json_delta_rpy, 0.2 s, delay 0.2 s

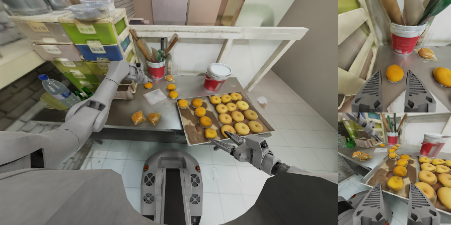R 263 -268 83, 72 37 -59, 46 -89 0, 96. L 778 242 83, 71 -3 -71, -4 -100 0, 92. Base. Head 0 54. Camera 48 25 612, 59 1 -81, 1 -100 0

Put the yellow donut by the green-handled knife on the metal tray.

{"right": {"grip": 0.82}, "left": {"position": {"x": 8.4, "y": -3.8, "z": -26.2}, "rotation": {"roll": -0.4, "pitch": 0.4, "yaw": 0.1}, "grip": 0.78}}
